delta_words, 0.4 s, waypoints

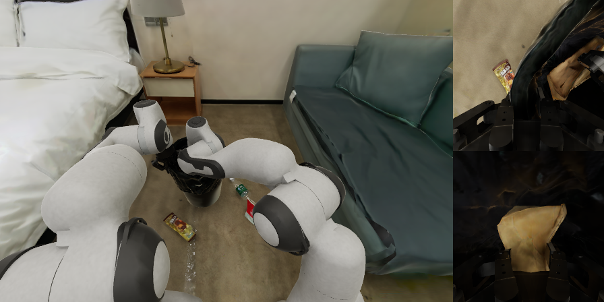R -119 705 635, -6 97 22, 98 10 -17, 40. L -225 623 543, 8 100 4, 85 -9 51, 23. Camera 980, 2 68 73, 100 -2 0

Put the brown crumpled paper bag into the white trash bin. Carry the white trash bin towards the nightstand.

R left 5 down 40 near 1 tipaway 0 close 40 L right 0 tipaway 0 close 23
